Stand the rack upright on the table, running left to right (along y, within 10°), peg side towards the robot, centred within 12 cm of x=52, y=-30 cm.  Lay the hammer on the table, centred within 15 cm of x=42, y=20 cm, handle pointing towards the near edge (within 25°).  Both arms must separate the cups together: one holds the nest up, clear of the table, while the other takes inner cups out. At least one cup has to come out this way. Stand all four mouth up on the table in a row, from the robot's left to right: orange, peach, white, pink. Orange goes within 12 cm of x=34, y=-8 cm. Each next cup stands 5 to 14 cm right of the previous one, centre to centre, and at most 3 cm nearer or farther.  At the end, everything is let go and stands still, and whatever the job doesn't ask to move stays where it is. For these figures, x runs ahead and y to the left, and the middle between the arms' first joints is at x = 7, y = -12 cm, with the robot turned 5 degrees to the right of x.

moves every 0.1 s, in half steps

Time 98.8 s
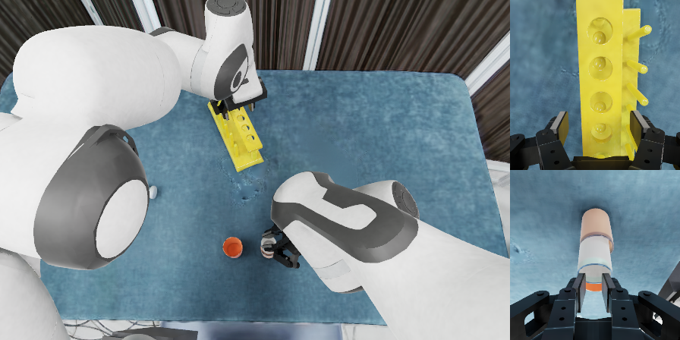C567 R501684289443582501498500400019e553545217 L484690375500600500408500461060e446568279

R512436476
R514456474
R515478476
R515494476
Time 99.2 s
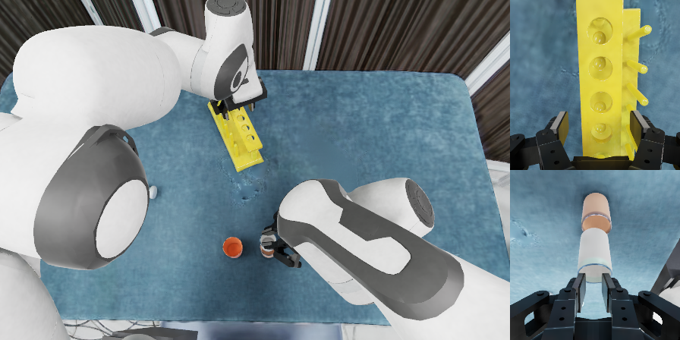C567 R501676289442581503498502400019e559545207 L484690375500600500408500461060e446568279

R515504479496496496500
R514506480496496496500
R512506481496496496500
R511506483
